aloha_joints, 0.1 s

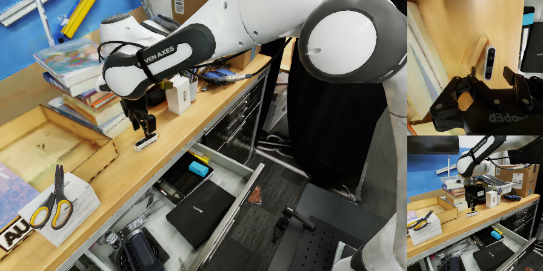R joints -12 34 19 -88 -13 120 -74, 699 39 401, 0 -1 -100, -99 11 0, 58. Camera 200 377 935, 43 -58 -69, -80 -60 0
[-0.213, 0.591, 0.337, -1.527, -0.229, 2.095, -1.289, 0.68]

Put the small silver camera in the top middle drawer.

[-0.215, 0.598, 0.339, -1.519, -0.229, 2.093, -1.294, 0.69]
